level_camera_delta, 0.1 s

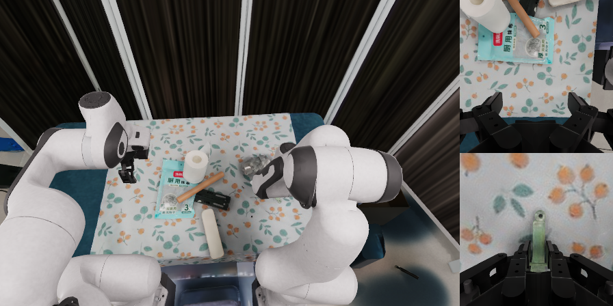R 222 1074 511, 0 100 0, -80 0 -60, 20. L -291 789 452, 1 100 2, 5 2 -100, 85. Camera 1104, 2 83 55, 100 -3 0

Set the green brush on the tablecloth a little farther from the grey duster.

R500498500500500500480
